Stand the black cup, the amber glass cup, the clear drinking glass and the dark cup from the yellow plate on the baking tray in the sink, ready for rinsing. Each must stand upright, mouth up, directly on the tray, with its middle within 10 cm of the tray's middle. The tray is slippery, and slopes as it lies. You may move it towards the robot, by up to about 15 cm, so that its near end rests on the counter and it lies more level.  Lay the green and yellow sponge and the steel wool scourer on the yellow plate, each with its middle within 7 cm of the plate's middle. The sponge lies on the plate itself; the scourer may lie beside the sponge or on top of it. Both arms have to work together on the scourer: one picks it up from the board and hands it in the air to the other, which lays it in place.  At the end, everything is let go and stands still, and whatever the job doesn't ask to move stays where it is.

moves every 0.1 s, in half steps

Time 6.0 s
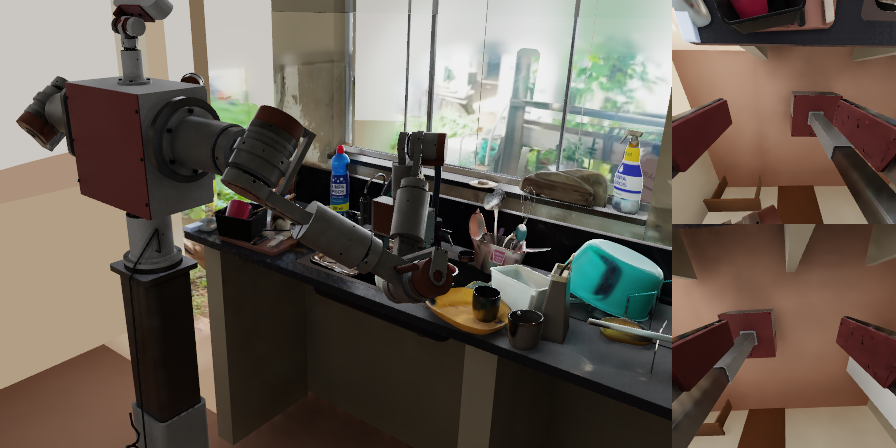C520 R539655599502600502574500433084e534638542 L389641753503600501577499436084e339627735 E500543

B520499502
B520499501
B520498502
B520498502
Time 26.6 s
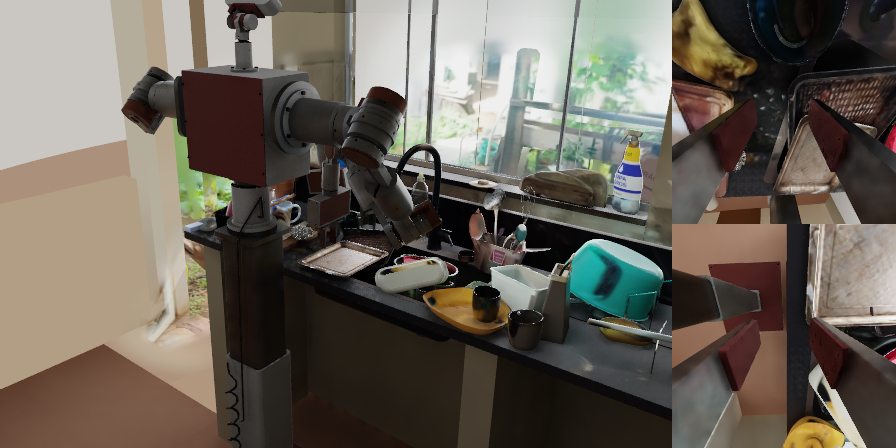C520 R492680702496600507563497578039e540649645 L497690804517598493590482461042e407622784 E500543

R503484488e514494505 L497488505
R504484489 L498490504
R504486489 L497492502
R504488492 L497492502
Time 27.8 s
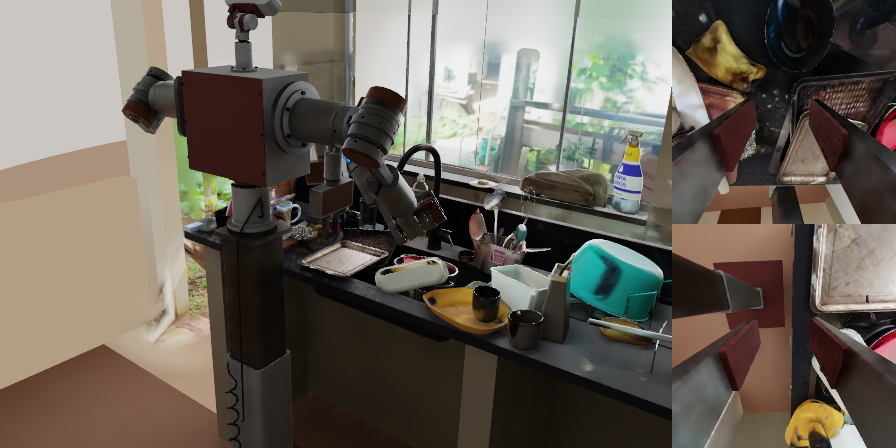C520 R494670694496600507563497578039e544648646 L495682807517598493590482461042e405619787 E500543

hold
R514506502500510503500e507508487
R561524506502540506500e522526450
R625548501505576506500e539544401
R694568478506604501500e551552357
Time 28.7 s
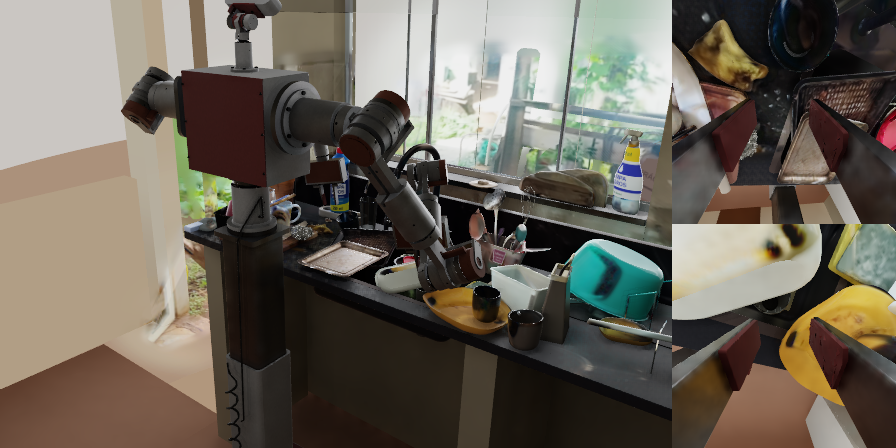C520 R573690669524597509590482460039e559658595 L494682807517598493591482462042e405619787 E500543

R712500336500574464500e529480361
R622492396500542477500e518484418
R545494457498514491500e508492468
R508498491
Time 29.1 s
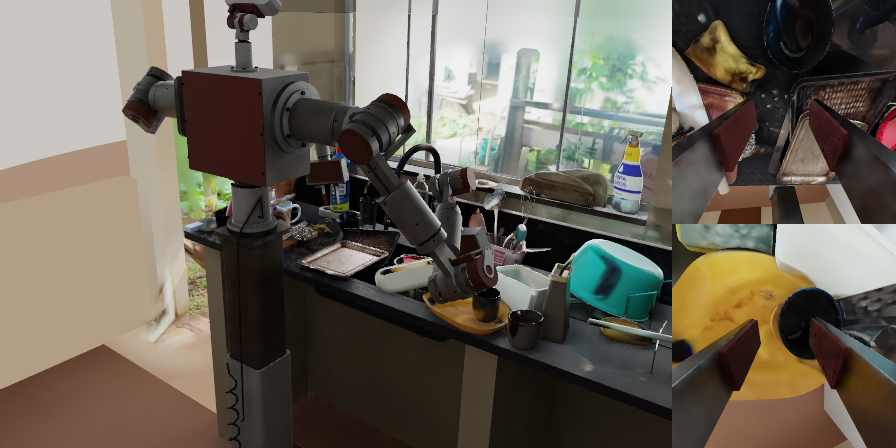C520 R596689650539592500571470436039e562656578 L495682807517598493590482461042e405619788 E500543

hold
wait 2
R503510500
R506520501
R507522502
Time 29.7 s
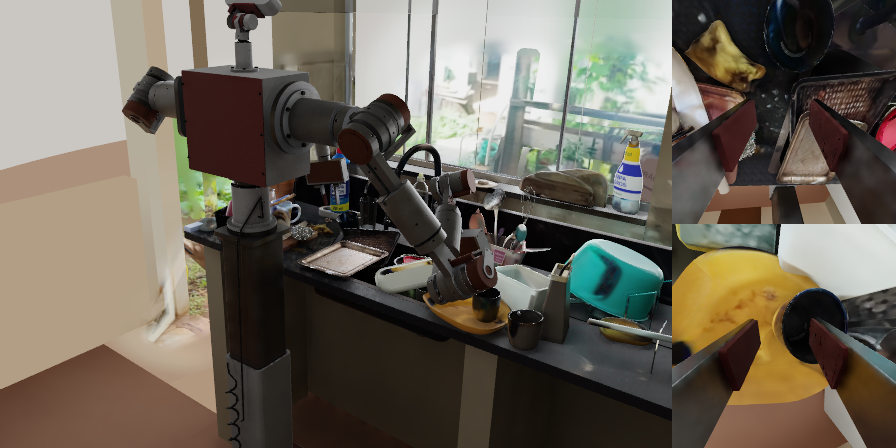C520 R596691651539592501572470437039e562656577 L495682807517598493590482461042e405619788 E500543

R507522499
R507522499
R506522501
R506522501
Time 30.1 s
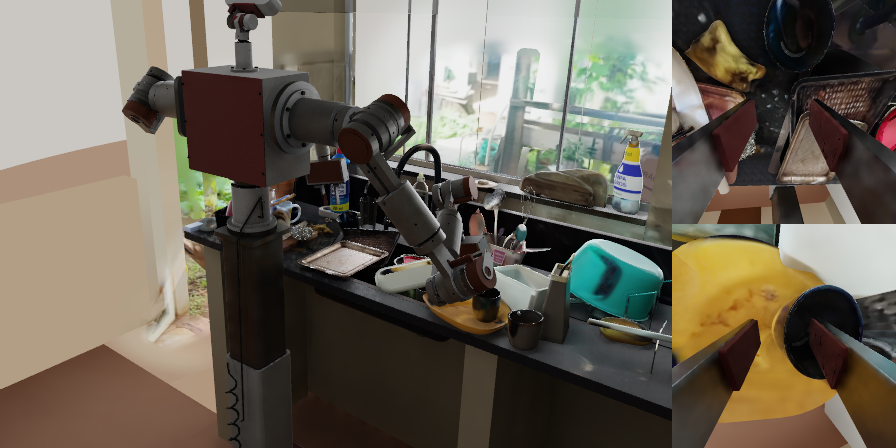C520 R598695651539592501572470437039e561656575 L495682807517598493590482461042e405619787 E500543

R507522499501500502500
R504512499501500502460
R500504500500500500460
R501502502500500500480
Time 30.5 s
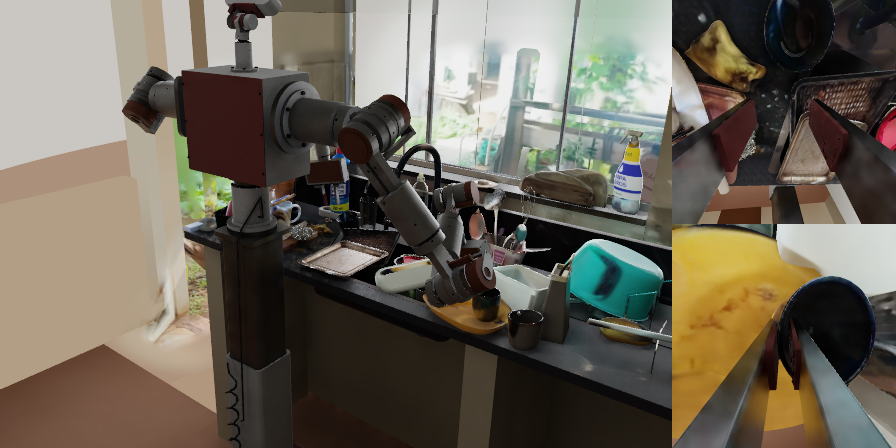C520 R599698650539592501572470437007e560656574 L495682807517598493590482461042e405619787 E500543

R501500502500500500494
R498498501502500499494
R500500500500500500494
R497474505500498500494
R489446509502496499494
R470430526500486500494
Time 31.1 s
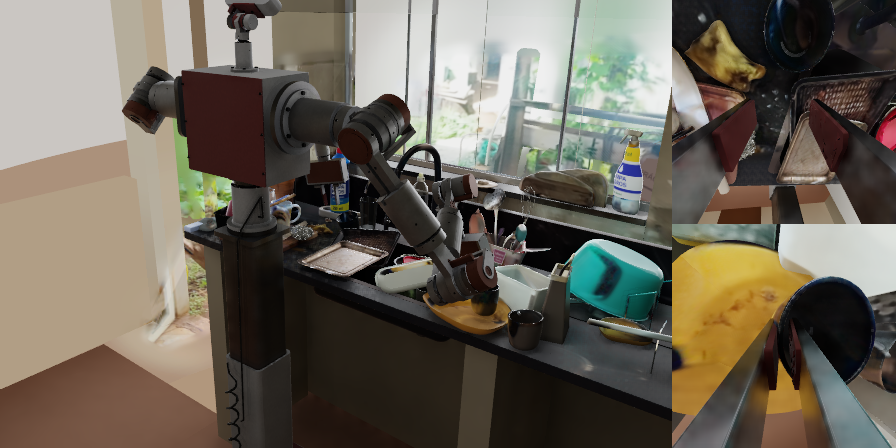C520 R597691651539592501573470439007e562656577 L495682807517598493590482461042e405619787 E500543

R451422541500478500494
R446418548502476499494
R443418547502474499494
R444418549502474499494
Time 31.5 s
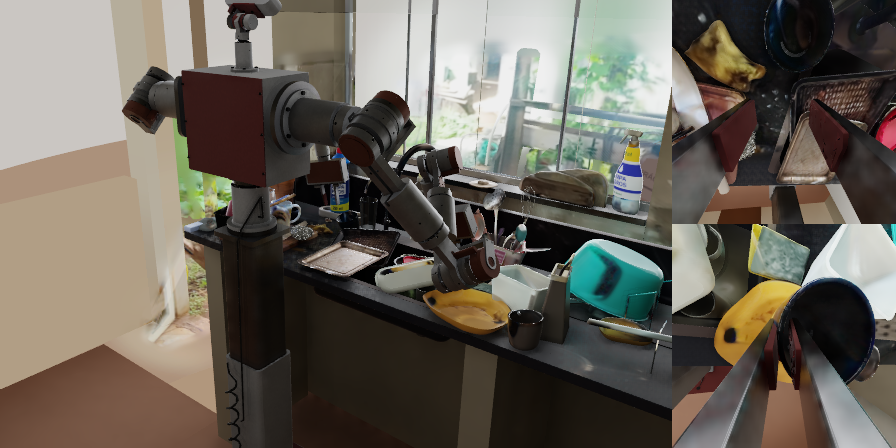C520 R585674661538592509583470453007e567654592 L495682807517598493590482461042e405619787 E500543

R444418549502476499494
R443418547502476499494
R443418547502474499494
R454428541502476499494
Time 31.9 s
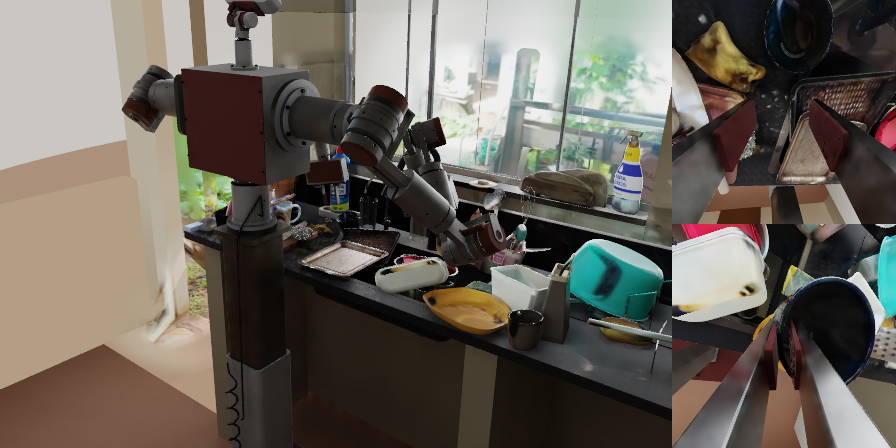C520 R572657671535592516591471470007e575645610 L495682807517598493590482462042e405618787 E500543

R461436531500480497494 L499496498
R481462518502490499494
R495486504 L500506500
L500516500
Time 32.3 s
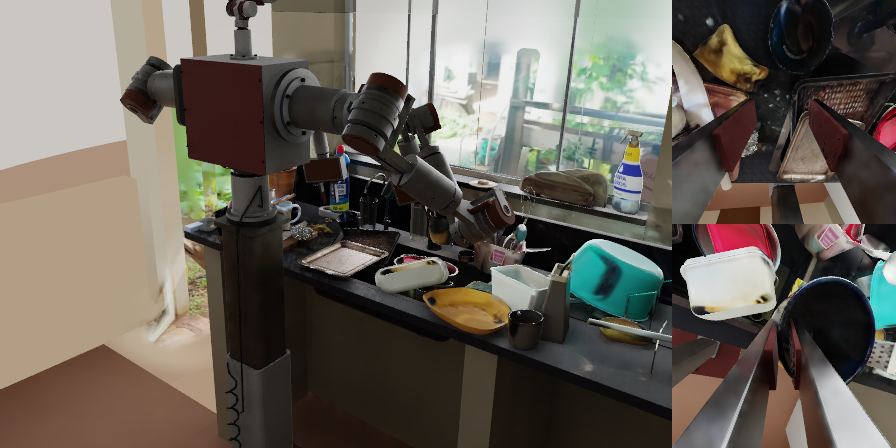C520 R568651674534592518592470476007e580635615 L494681808517598493591482462042e404614787 E500543

L500514500
L500512500
L500506500
hold
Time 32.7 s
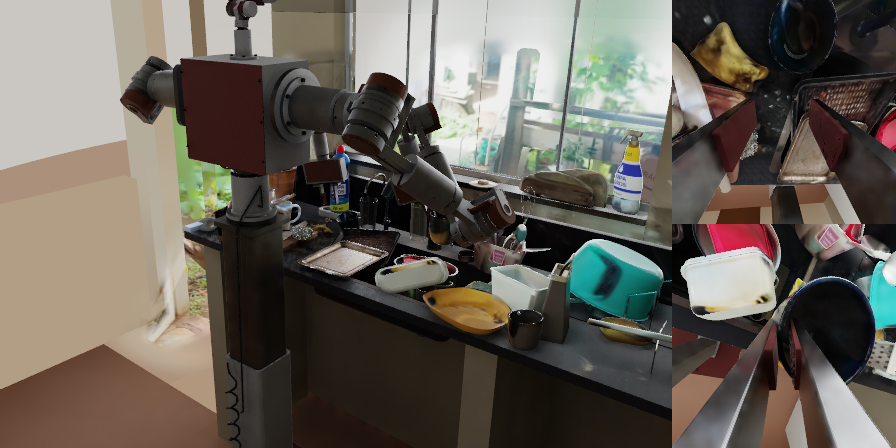C520 R568651674534592518592470476007e579636615 L494682808517598493591482462042e405614786 E500543

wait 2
R489508516498494501494e492504506
R456532557499482506494e469518522
R410564603499466508494e438532541
R368588633499450508494e411540555
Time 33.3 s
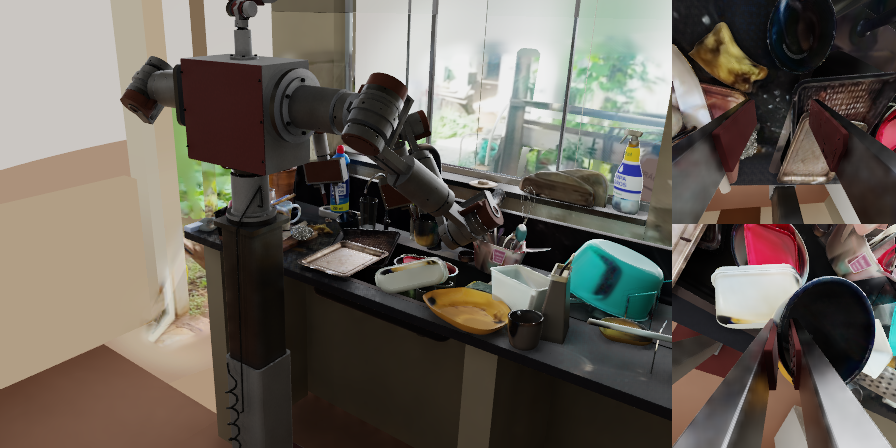C520 R555660690527593524596474495007e571640621 L494682808517598493591482462042e405614786 E500543

R335602647499442506494e392542559
R313606644502438499494e379536559
R305596624505438493494e377528553
R312576601507442492494e386520543
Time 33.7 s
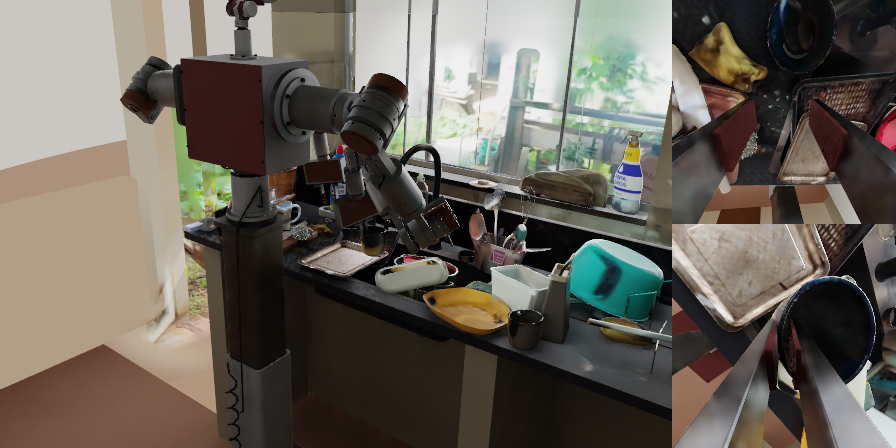C520 R521680717516593534590472534007e549647631 L494682808517598493591482462042e405614786 E500543

R351556569507454492494e409510530
R404530540506472495494e442504517
R463510514502490499494e478500507
R492500503
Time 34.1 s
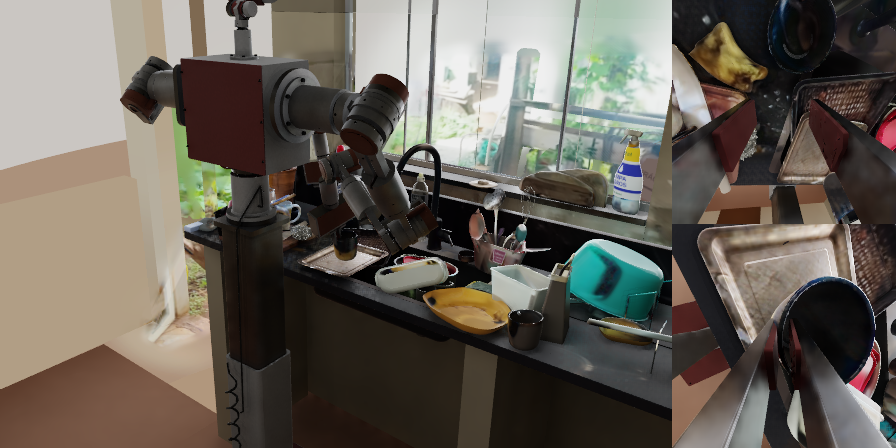C520 R500688726511591539579468552007e536649635 L494682808517598493591482462042e405614786 E500543

hold
hold
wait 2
R500508500
R500518500
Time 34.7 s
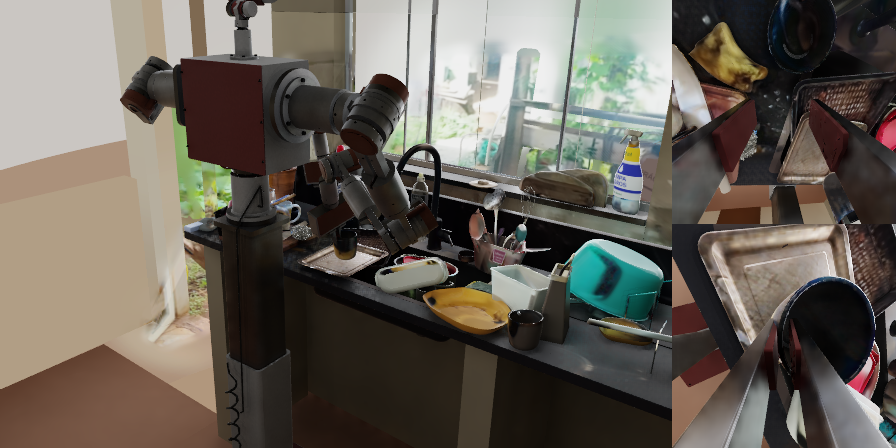C520 R500689727511591540579468552007e536649635 L494682808517598493591482462042e405614786 E500543

R500520500
R500518500
R500516500
R500516500e486508488
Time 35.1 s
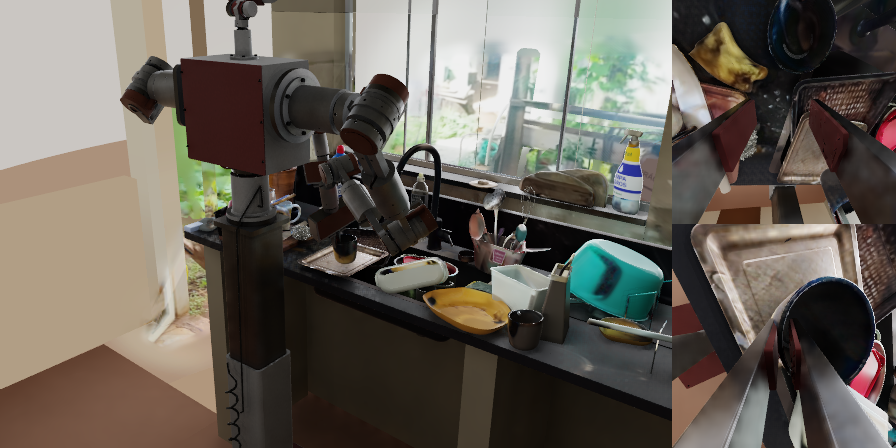C520 R500693727511591540579467552007e536649634 L494682808517598493591482462042e405614786 E500543

R500518500e482508486
R500520500
R499518498
R500516500
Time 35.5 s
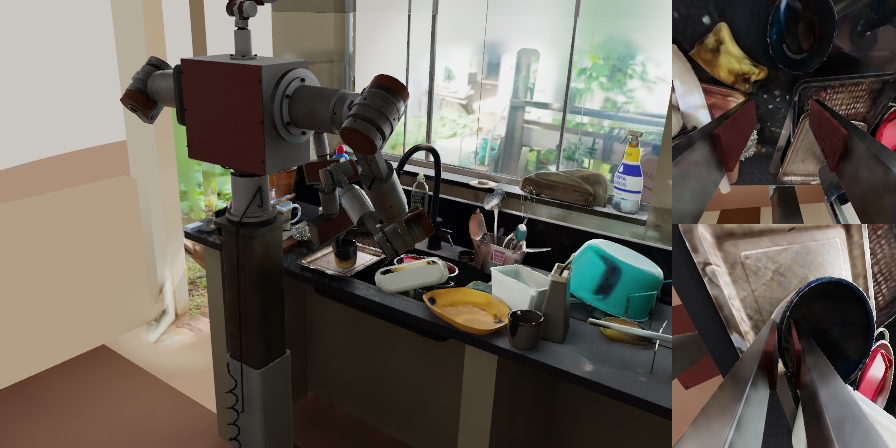C520 R500696727511591540579468552007e534651632 L494682808517598493591482462042e405614786 E500543

R500510500500500497526
R500502500500500497526
R500500500500500500513
hold
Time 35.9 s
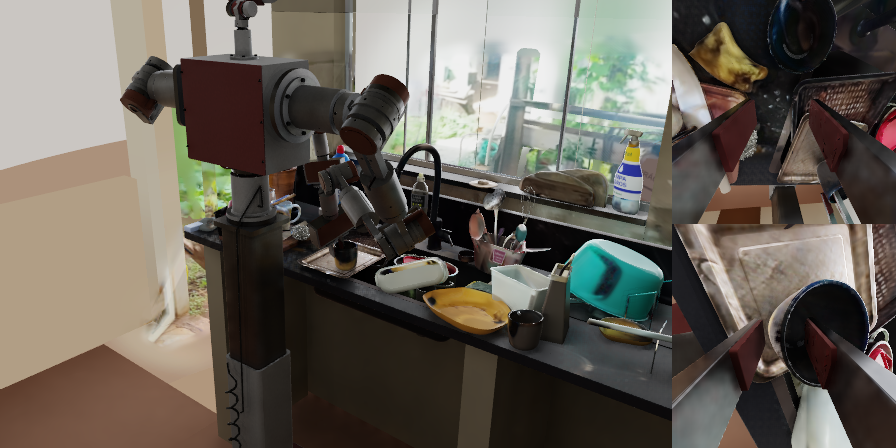C520 R500697727512591540578466552031e534651631 L494682808517598493591482462042e405614786 E500543

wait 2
R497476490
R494454479
R502442470501506502540
R514438463501512502540e497504490
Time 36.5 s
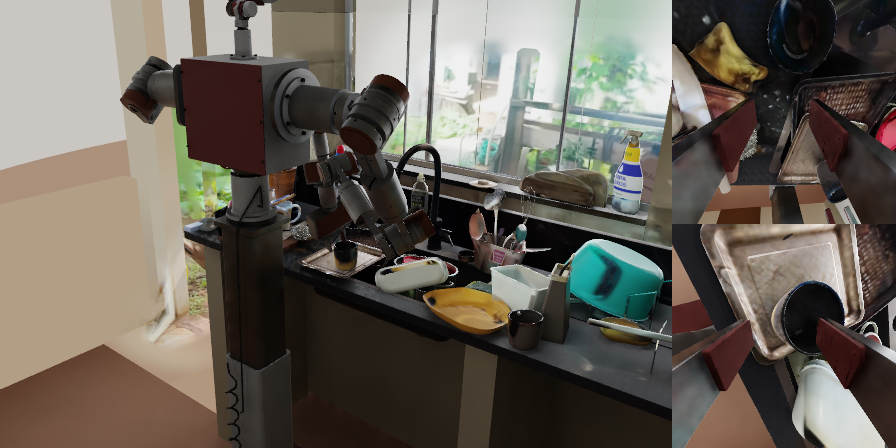C520 R500688722513591540580467550061e534651631 L494682808517598493591482462042e405614786 E500543

R525428455504518502533
R531422448505522503513
R532422447505522503500
R532422447505522503500
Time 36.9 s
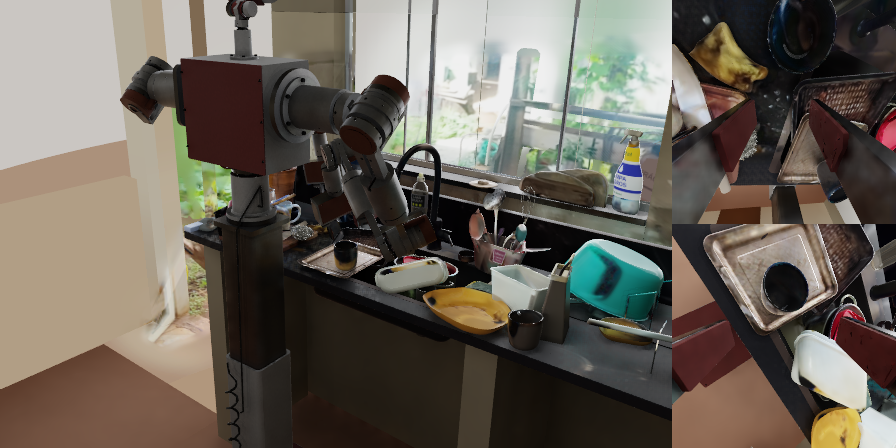C520 R506671711517590541588467535083e534652629 L494682808517598493591482462042e405614786 E500543

R528434455504518502500
R522446463504514502500
R511470481503508500500
R503492498
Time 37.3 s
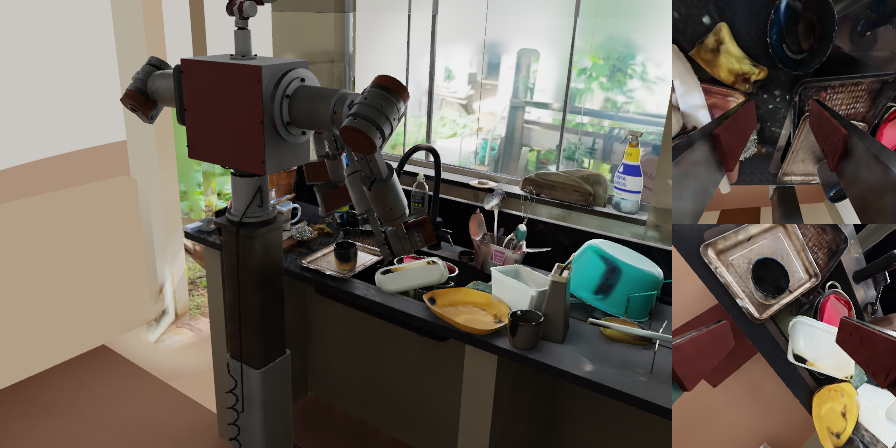C520 R510662705520589541591468526083e534651630 L494682808517598493591482462042e405614786 E500543

hold
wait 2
R505500503501504502500e500498500
R518496514504514505500e497498502
R537494527507530509500e494498505
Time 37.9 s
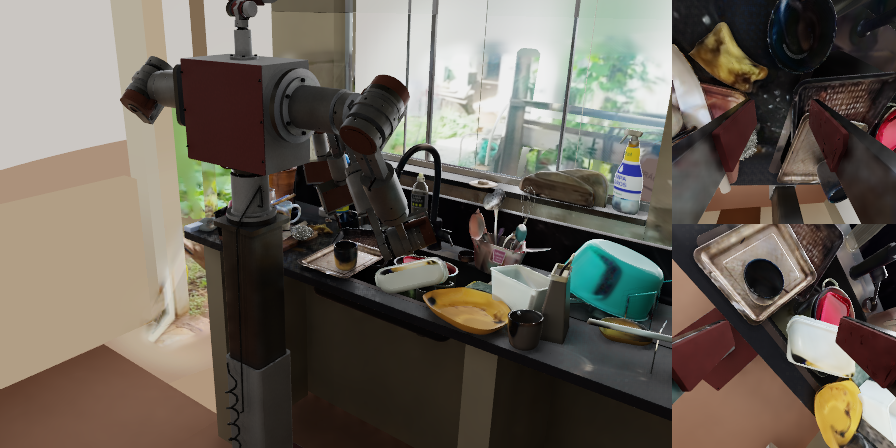C520 R512662706521589541592469522083e534651630 L494682808517598493591482462042e405614786 E500543

R555492541510544513500e492496509
R575492548512554516500e489494511
R593494547515566519500e487496510
R610498543516574520500e486494511
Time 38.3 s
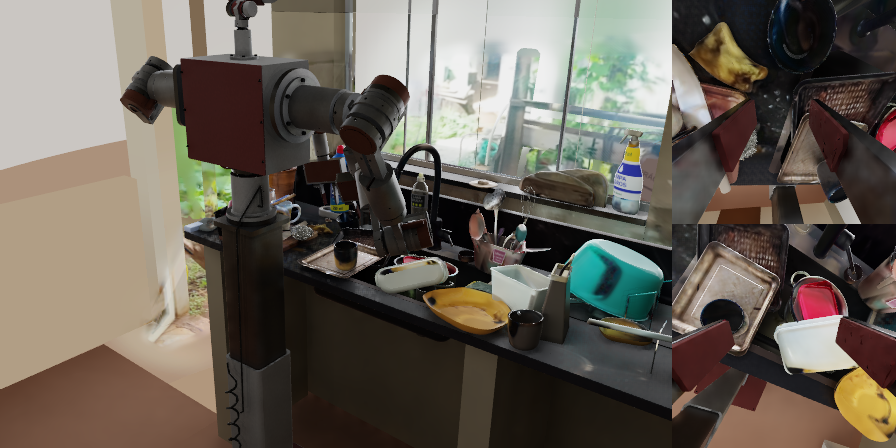C520 R531660717528588539594483471083e531650633 L494682808517598493591482462042e405614786 E500543

R622506536517580522500e486494511
R634516522517586522500e486494511
R637526507518588519500e486492511
R638536491515588519500e487492513
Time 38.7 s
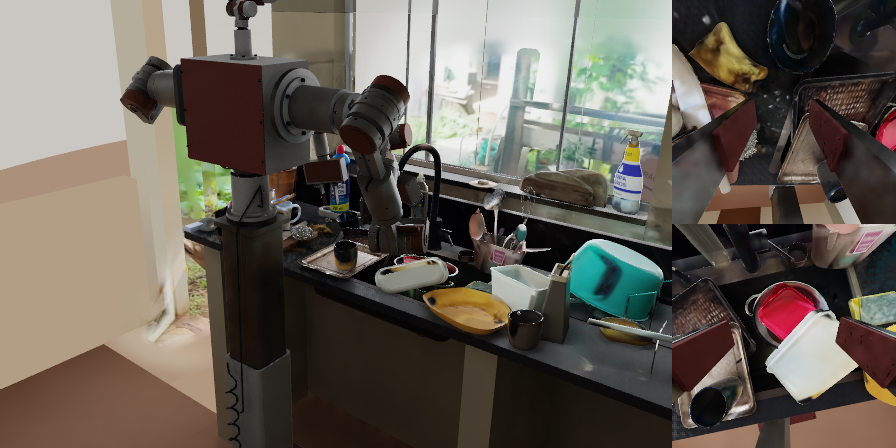C520 R561665721537588529556504417083e528649635 L494682808517598493591482462042e405614786 E500543

R633548475514588517500e487490515
R626558460511586514500e487492513
R613568447507582512500e490492513
R597572439506576511500e490492513
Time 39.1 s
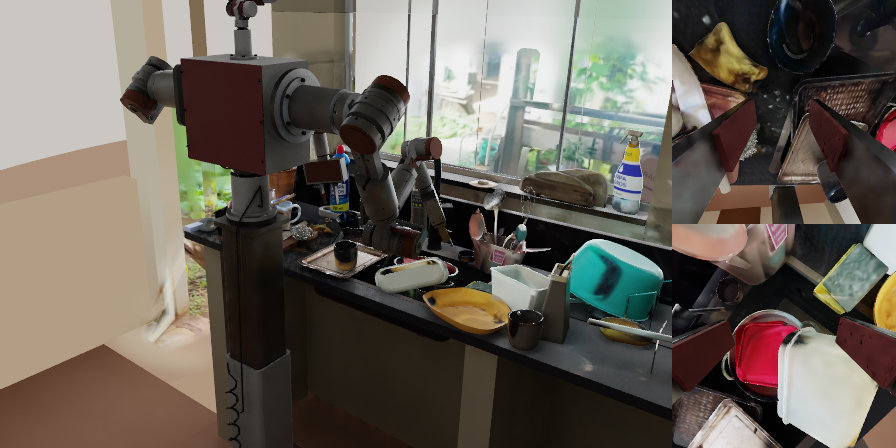C520 R587678711541590511493515401083e526647638 L494682808517598493591482462042e405614786 E500543

R579572436505568509500e490492510
R561570435503562508500e492492509
R546566439499554506500e493494508
R534558446498544504500e496494508
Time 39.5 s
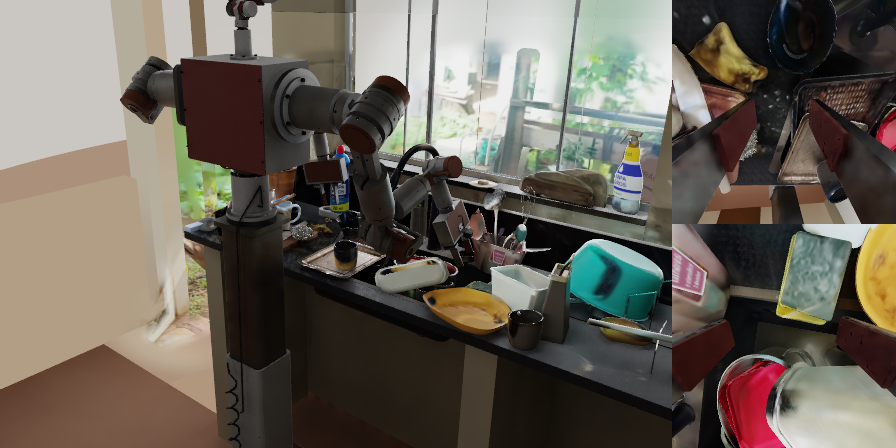C520 R599691699538592496453516413083e524646640 L494682808517598493591482462042e405614786 E500543

R522548457500534503500e495496504
R513536467498524501500e497498502
R507520479498512501500e498498501
R502506493e498498501
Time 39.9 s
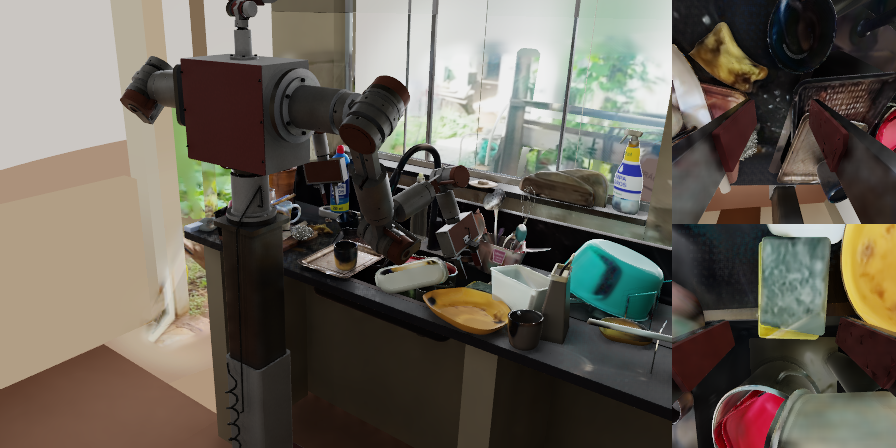C520 R603699692535593489437515424083e524645640 L494682808517598493591482462042e405614786 E500543

hold
hold
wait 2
R502510496500504500500
R505520493
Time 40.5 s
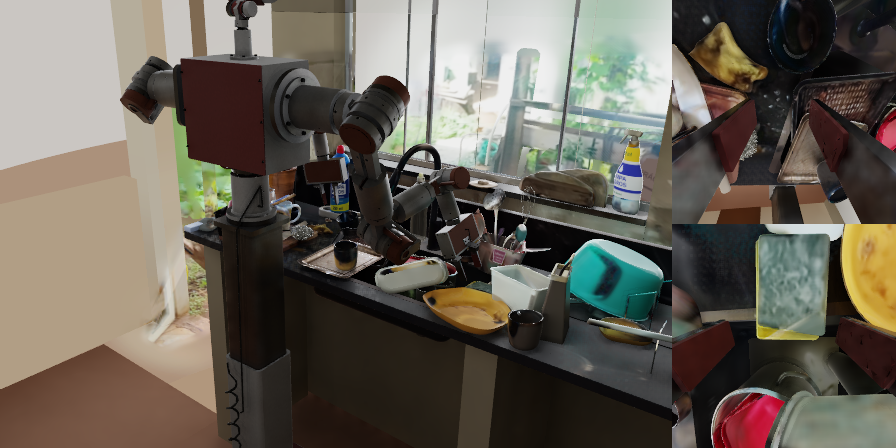C520 R603700692535593488436515425083e523645641 L494682808517598493591482462042e405614786 E500543

R505524493500504500500
R504524492500506500500e519510482
R505522493500504500500e522510480
R508522494499504498500
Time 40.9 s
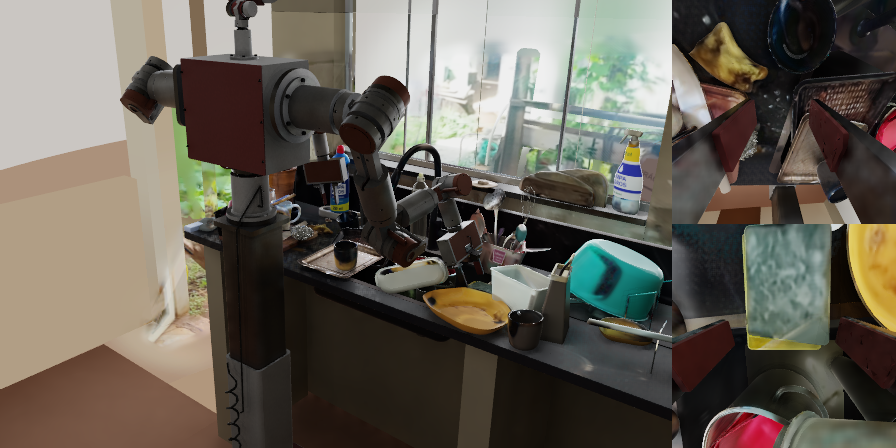C520 R604706690535593487433515427083e526647638 L494682808517598493591482462043e405614786 E500543

R505522496
R505520496
R505520496e516506485
R505520496e518506484
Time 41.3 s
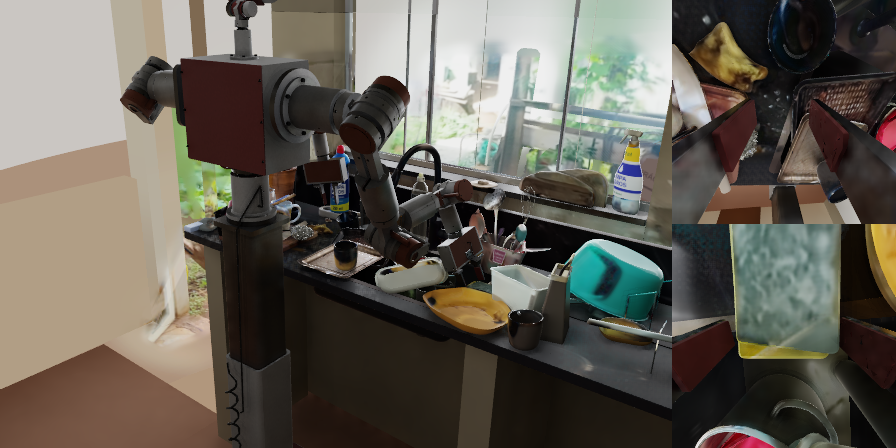C520 R605710689535593486432515428083e528647636 L494682808517598493591482462043e405614786 E500543

R503510498500500500485
R502502499500500500485
R500500500500500500494
hold
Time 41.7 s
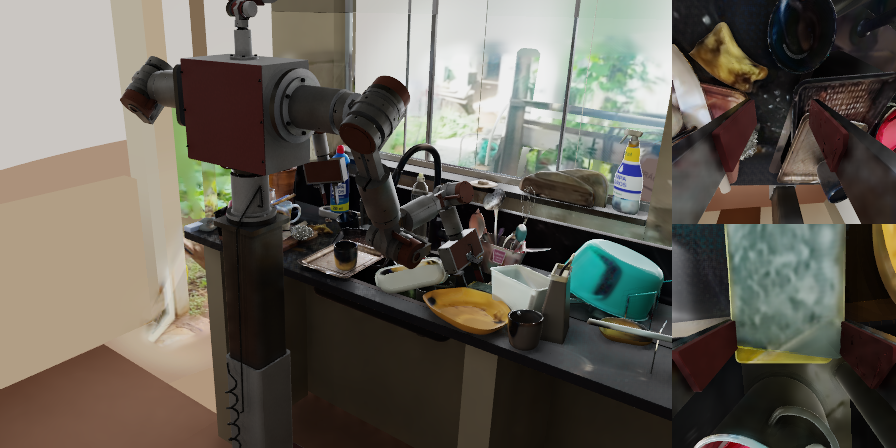C520 R605711689535593486432515428073e529648635 L494682808517598493591482462043e405614786 E500543

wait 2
R496478501500500500506
R491454505
R482448504500498500500
R477446500500496500500
